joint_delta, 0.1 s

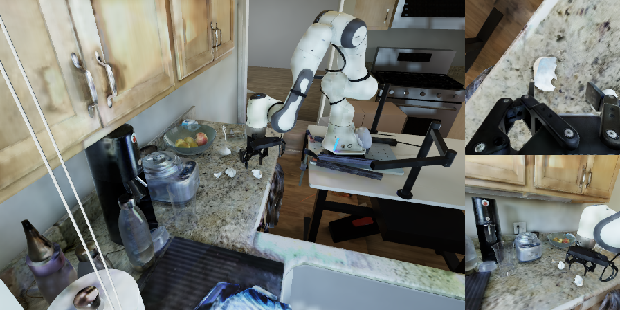R joints 65 23 -25 -136 24 157 72, 403 302 65, 0 0 -100, 80 61 0, 72. Camera 275 1339 751, 19 -84 -52, -98 -22 0

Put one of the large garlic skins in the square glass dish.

R503519511475557538563499
